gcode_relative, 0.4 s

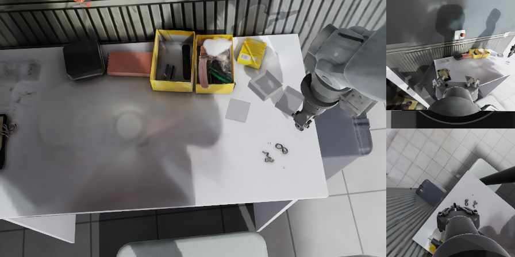R 437 -277 40, 1 -1 -100, -66 75 -1, 9. L 297 449 200, 75 -32 -58, -38 -93 2, 89. Camera 112 4 915, 36 -3 -93, -9 -100 0

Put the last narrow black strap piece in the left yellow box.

T1 G91 G1 X10.1 Y13.4 Z10.3 A0.5 B-0.7 C-0.1 S2.0
